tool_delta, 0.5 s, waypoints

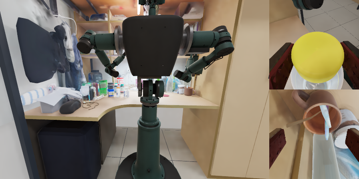R 611 110 1080, 16 92 36, -92 1 40, 61. L 142 -16 974, 72 50 -48, -54 -3 -84, 40. Camera 304, 0 20 98, 100 0 0

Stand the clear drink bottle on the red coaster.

R501501502500501500499 L497332579540503469488
